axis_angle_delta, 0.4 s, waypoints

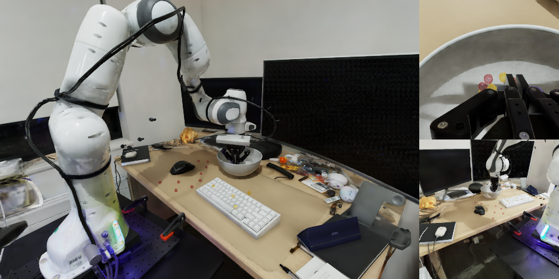R 559 -133 51, 0 2 -100, -27 96 2, 8. Camera -217 -560 503, 76 56 -34, 58 -81 -4

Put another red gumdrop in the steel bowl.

position: 0.6 0.1 -0.7; rotation: -0.55 0.03 -0.83 1.3; gripper: 0.0
